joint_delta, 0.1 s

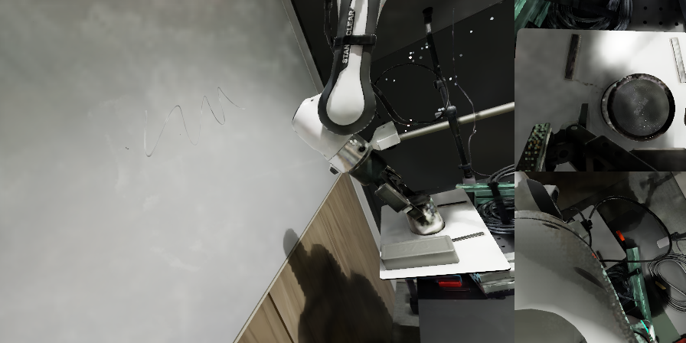R joints -12 5 17 -148 -4 125 0, 303 25 111, -48 -7 -87, -14 99 0, 88. Camera 218 609 435, 60 -78 -18, -76 -49 -42

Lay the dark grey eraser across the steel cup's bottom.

R505438509516529425486500
